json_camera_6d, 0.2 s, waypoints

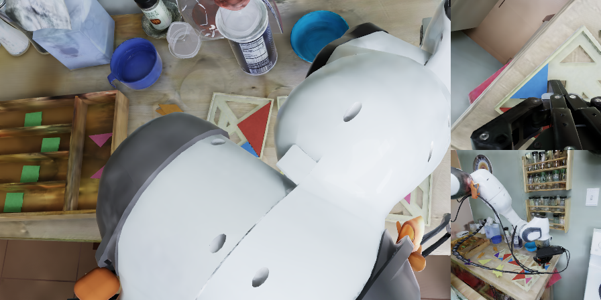R 363 -64 835, 23 28 93, -75 66 -2, 0. Camera 856, -23 -29 -93
{"arm": {"position": [0.363, -0.064, 0.835], "rotation": [0.622, 0.694, -0.363, -0.749, 0.663, -0.017], "gripper": 0.000}}

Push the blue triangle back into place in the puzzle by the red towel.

{"arm": {"position": [0.366, -0.068, 0.836], "rotation": [0.620, 0.692, -0.369, -0.751, 0.660, -0.023], "gripper": 0.000}}
